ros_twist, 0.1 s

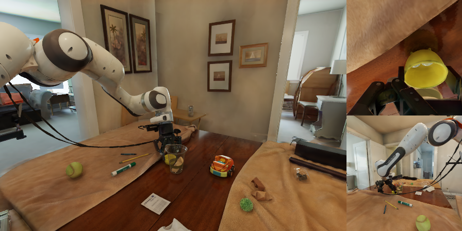R 663 114 32, -16 -39 -91, 94 -33 -2, 59. Camera 192 -445 445, 64 72 -27, 75 -66 -1

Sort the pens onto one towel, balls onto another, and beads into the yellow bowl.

twist: {linear: {x: 0.000, y: 0.000, z: 0.000}, angular: {x: -0.01, y: 0.02, z: 0.00}}
gripper: {position: 0.020}
